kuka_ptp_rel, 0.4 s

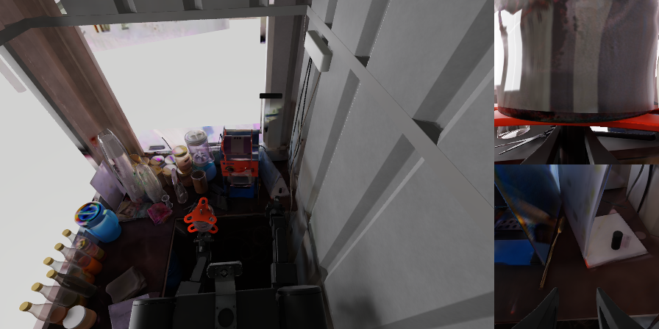R joints -17 -1 -5 -84 -4 2 35, 568 -221 100, 91 1 -41, -3 -99 -10, 34. L joints 10 -1 -10 54 2 10 56, 495 164 50, 86 -4 50, 0 -100 -8, 18. Camera -100 -62 1188, 67 -2 -75, -7 -100 -3

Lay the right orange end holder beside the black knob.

R: PTP_REL {A1 3.49, A2 -0.91, A3 3.42, A4 -6.79, A5 -5.95, A6 -1.09, A7 3.17}
R: GRIP(34.1)
L: GRIP(0.0)
